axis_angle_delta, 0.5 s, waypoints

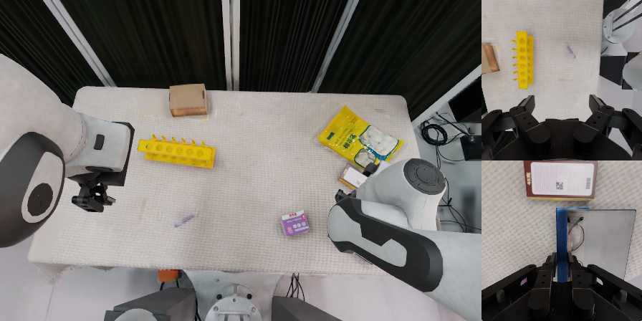R 360 -290 67, -1 1 -100, -48 -87 0, 16. L 338 258 311, 4 -1 -100, -100 -3 -4, 85. Camera 197 12 834, 35 1 -94, 8 -100 2

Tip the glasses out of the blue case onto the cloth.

right position: 1.4 5.2 6.0; rotation: -0.03 -0.07 -1.00 8.2; gripper: 0.0
